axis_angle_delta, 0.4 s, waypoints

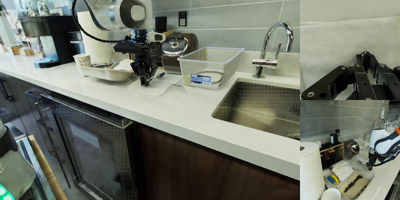R 530 75 20, 0 1 -100, -17 99 1, 18. Camera 80 -450 264, 61 67 -43, 72 -69 -6

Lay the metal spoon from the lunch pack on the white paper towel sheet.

position: 0.6 0.0 -0.3; rotation: -0.84 -0.49 0.21 0.7; gripper: 0.0
